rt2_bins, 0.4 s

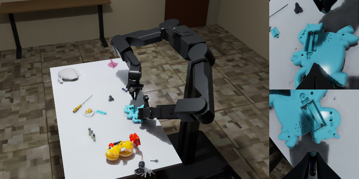R 338 21 66, 6 16 -98, 85 -53 -3, 13. L 356 148 39, 26 -77 -58, -95 -9 -30, 0. Camera 857 1492 1202, -27 -78 -56, -94 33 0

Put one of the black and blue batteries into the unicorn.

0 139 161 136 138 120 182 255 124 131 120 125 127 128 255
